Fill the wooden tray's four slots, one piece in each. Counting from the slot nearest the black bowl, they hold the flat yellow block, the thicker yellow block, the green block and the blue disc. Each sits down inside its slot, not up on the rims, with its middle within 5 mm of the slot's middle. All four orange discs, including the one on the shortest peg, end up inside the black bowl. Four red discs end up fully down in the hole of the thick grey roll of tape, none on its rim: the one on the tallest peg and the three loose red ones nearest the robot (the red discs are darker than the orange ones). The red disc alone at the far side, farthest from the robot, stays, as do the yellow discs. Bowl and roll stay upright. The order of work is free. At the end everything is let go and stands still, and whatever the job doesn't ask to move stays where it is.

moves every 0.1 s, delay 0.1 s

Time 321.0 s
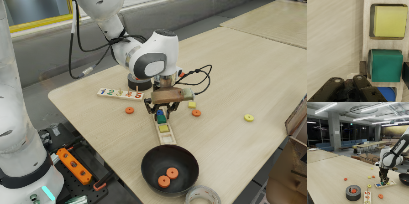C536 R513641415500600501402500481046e444496364

R491474503499501500509
R483463506
R463465514499502501500
R445472520499503502500
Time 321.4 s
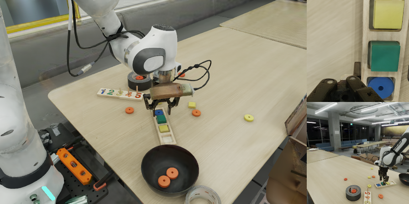C536 R511635418502600501402502482054e440494363

R427482526499504502500
R418490530499504502500
R424500526499504502500
R434507522500504502500
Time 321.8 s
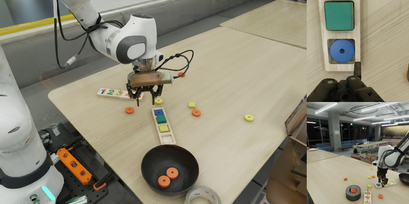C536 R491632428501600500401501485054e431492361

R456511512500504501500
R474514506501504501500
R488510501501503501500
R496506500
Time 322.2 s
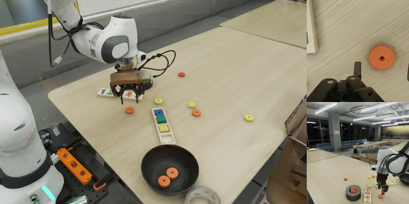C536 R479635431501600500401501487054e428491361

R498504501
R499502502
R499502501
R499502501
R499502501
R499501501
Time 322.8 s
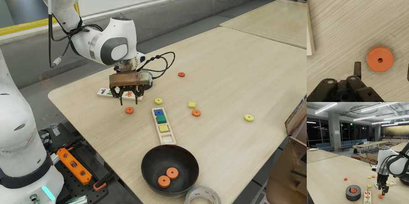C536 R479636431501600500401501488054e428491362

hold
hold
hold
hold
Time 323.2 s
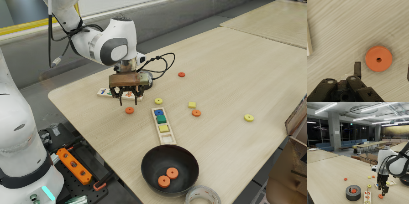C536 R479636431500600500401500489054e429491362

R502504502
R503508504
R503516504
R503522503
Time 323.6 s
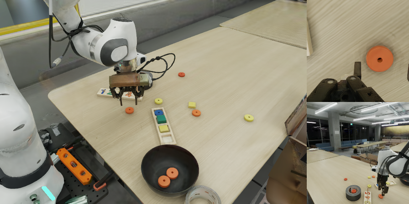C536 R479638432500600501401500489054e430492363

R502523502
R502522500
R502515499
R503509499
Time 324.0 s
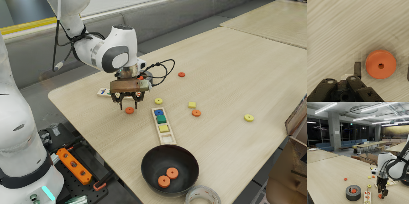C536 R478644432499600501401499489054e434493366

R503504499
R504502500
R504501500
R504501500
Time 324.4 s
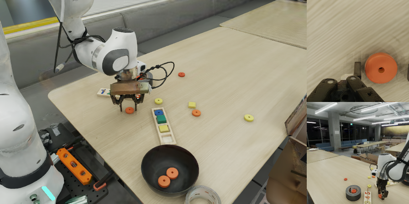C536 R478645432499600501401499488054e435494367

R504501499
R504501499
R504501500499500499460
R503500500499500499460
R502500500499500500460
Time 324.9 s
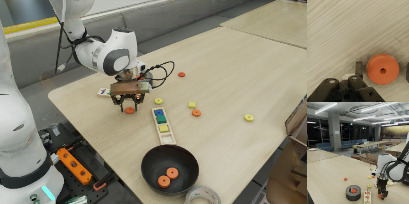C536 R479645432500600500401500488042e435494368

R500500500500500500460
R499500500500500500464
R498500500500500500464
R498500500500500500464
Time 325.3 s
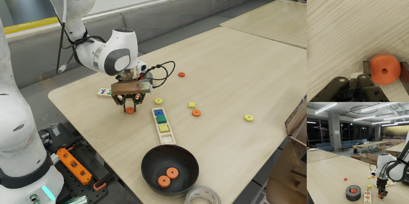C536 R479645432501600500401501488036e436494368

hold
hold
hold
hold
R499492496
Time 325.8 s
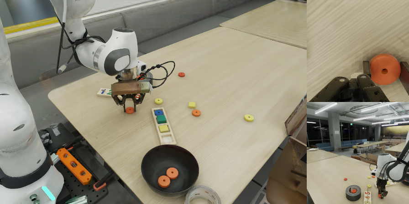C536 R479645432501600500401501488036e434493366

R501484493
R509465478500502501490
R516447462499503501490
R526434440500504501490
R532428423500505500490
R534442412501506500490
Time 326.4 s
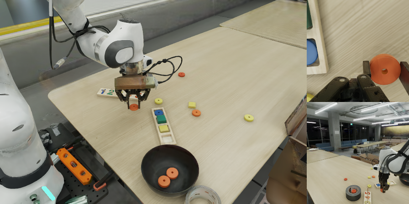C536 R488631421500600499400500494036e427491358

R532457408501506500490
R530476409501506501490
R530488411500506501490
R532495412500505501490
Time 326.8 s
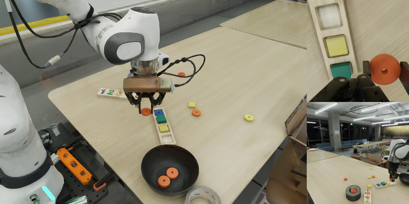C536 R501621395501600500400501503036e417489345

R533497413500505501490
R534498415500505501490
R535498417499505501490
R534510429499504501490
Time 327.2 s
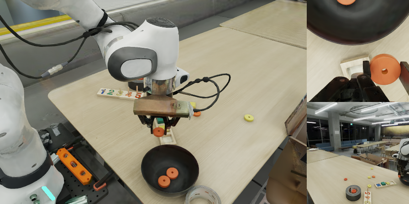C536 R511621369501600501401501511036e418489342

R532523439499503501490
R524540459
R518552474
R511550488
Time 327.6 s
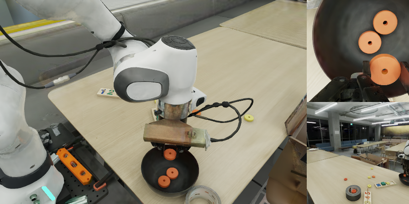C536 R518629354501600500401501515036e426490343

R508543495
R507526498
R507512500
R507502502
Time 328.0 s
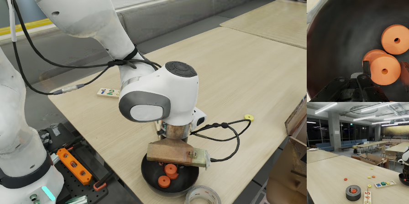C536 R518640352500600498401500515036e437491347

R506498502
R505497503
R503498502
R502499501
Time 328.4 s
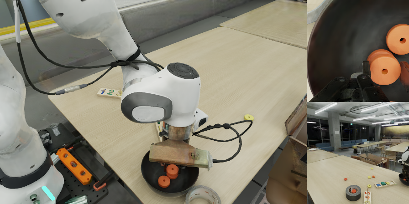C536 R520640353500600500401500514036e438492348

hold
hold
hold
hold
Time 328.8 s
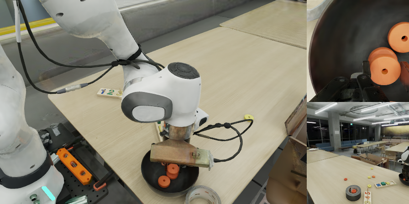C536 R520639353500600500401500513036e438492348

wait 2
R499501499500501500519
R499501499500501500519
R499501500500501500519
R499501500500500500512
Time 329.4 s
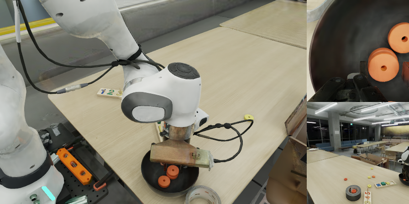C536 R520639353500600500401500514052e438492348

hold
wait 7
R499491500
R500482500
R501464504
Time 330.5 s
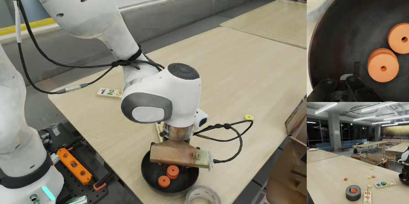C536 R521639353501600500401501514055e436491347

R501447507
R507442523
R513443538
R521459558
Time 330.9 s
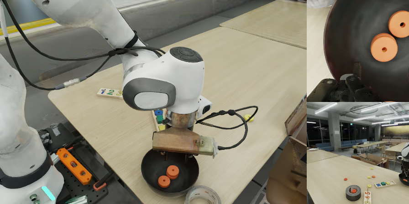C536 R523627358502600502401502514055e431490346

R526476573498501502500
R531490583497501503500
R535499587497502504500
R539503588497502505500
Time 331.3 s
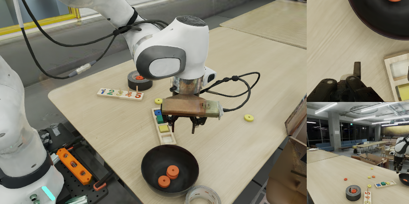C536 R532620385504600502401504513055e435492352

R542505588498502505500
R543510587498502504500
R544515587497502504500
R540529578497502504500
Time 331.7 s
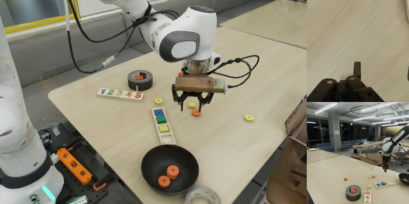C536 R541621408503600503401503512055e446497362

R536542570497502504500
R528544548497502503500
R522540530497502503500
R516523515497502501500
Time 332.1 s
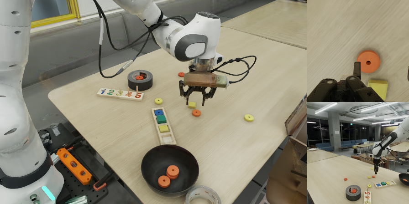C536 R547634426500600501401500512055e458506373

R513508508
R510497505
R507493503
R505493502
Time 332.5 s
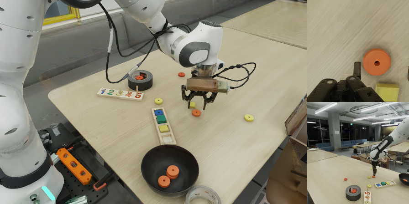C536 R550638427500600501401500513055e462510376

R504494501
R502495500
R501497499
R500498497
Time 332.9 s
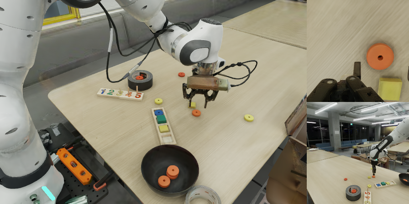C536 R551636428501600501401501514055e462510376

R499499497
R500500497
R500500497
hold
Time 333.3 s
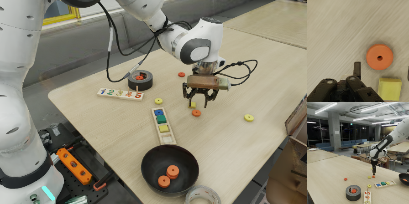C536 R551636428501600500401501514055e462510376

hold
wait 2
R502505502
R503509503
R503517503
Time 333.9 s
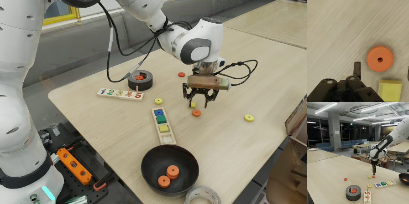C536 R551637427500600499401500514055e463511377

R503523503
R503524502
R503522503
R503516503
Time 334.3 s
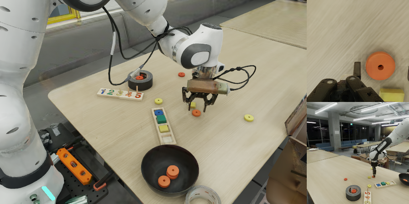C536 R550643427499600498401499514055e464512378

R503510503503500498500
R503505504503500498500
R503502504503500498500
R503502504503500498500
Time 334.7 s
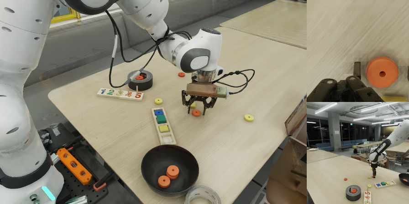C536 R550645427499600497401499514055e465514379

R503502504503500498500
R503502504503500498500
R502502503
R500502502502500500460
R498502501502500500460
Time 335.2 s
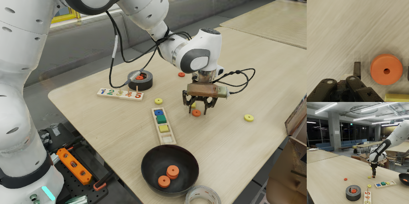C536 R551645428501600499401501514047e465514379

R498501500501500501460
R498500499501500501460
R498500499500500501464
R498500499500500500464
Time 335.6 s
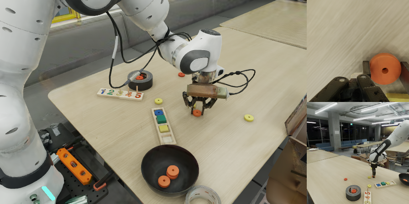C536 R551645428500600500401500515036e466514379

R498500499500500500464
R498500499
R498500499
R498500499
R498500499
R496491496
R494483493
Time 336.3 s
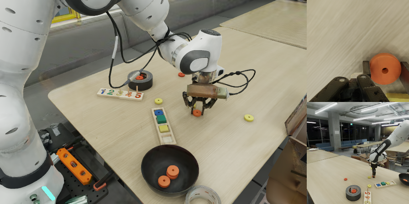C536 R551645428500600500401500515036e465513378

R488463477
R483444463
R474430440
R464423423
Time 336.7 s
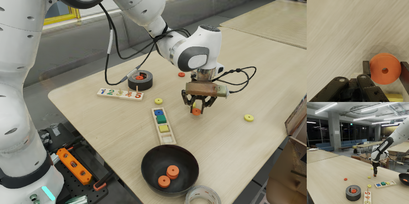C536 R548634418501600501401501515036e457505370

R456435412
R451449408
R449469408
R449482409
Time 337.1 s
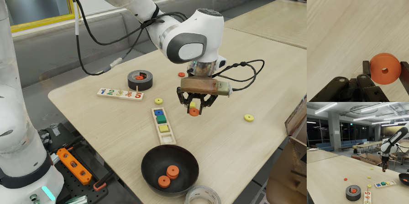C536 R538621396501600502401500516036e443495358

R451491411
R455494412
R459508414
R461520416
